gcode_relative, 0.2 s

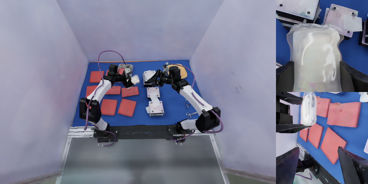R 324 -70 254, 51 74 -43, 14 -57 -81, 65. L 368 79 203, 25 -87 -43, -95 -30 5, 66. Camera -140 45 955, 47 -1 -88, -4 -100 0

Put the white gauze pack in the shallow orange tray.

T1 G91 G1 X1.3 Y6.5 Z-1.2 A1.8 B2.6 C-0.8 S64.8
T2 G91 G1 X-6.1 Y-1.8 Z1.4 A-0.6 B-0.5 C-3.3 S40.3
